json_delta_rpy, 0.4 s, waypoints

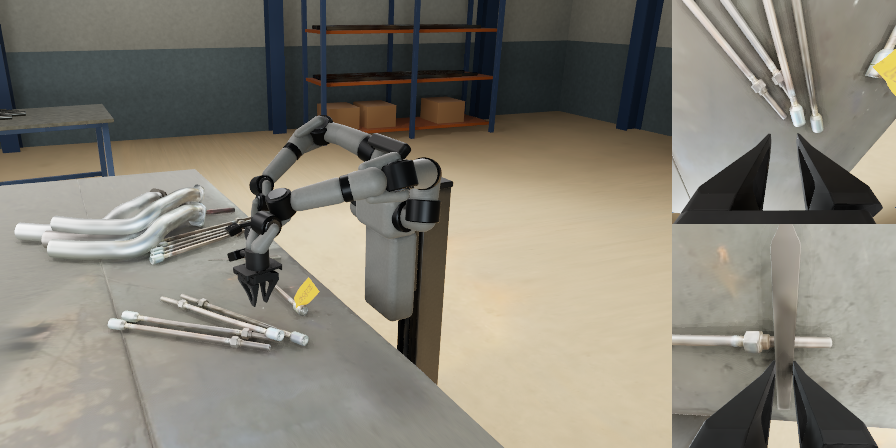R 357 -298 33, 16 2 -99, 6 -100 -1, 20. L 522 188 130, 0 -1 -100, -98 -21 0, 31. Base. Camera 948 1416 795, -43 -83 -34, -89 46 0

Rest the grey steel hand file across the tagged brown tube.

{"right": {"position": {"x": -3.0, "y": -0.7, "z": -3.5}, "rotation": {"roll": 0.2, "pitch": -0.2, "yaw": 0.0}, "grip": 0.00}, "left": {"position": {"x": 0.4, "y": 0.1, "z": -0.2}, "rotation": {"roll": -0.2, "pitch": -0.1, "yaw": -0.2}, "grip": 0.35}}
